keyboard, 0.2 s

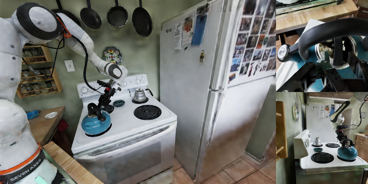R -305 352 642, -56 69 -47, -63 2 78, 39. Camera 502, -3 37 93, 100 8 0

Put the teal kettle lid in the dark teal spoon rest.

> a5 f7 s4
